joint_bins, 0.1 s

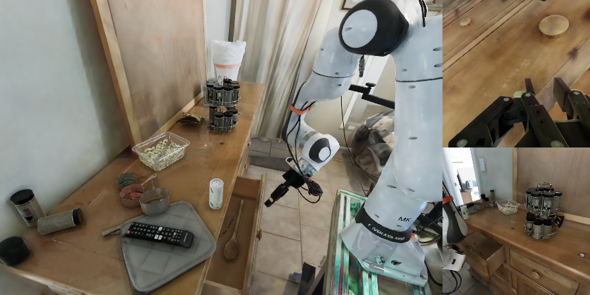R joints -9 22 -20 -158 97 128 -110, 329 -37 -120, 42 58 -70, 4 75 65, 28. Camera 238 597 515, 38 -76 -54, -88 -48 5

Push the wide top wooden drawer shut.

127 136 129 134 132 124 114 81
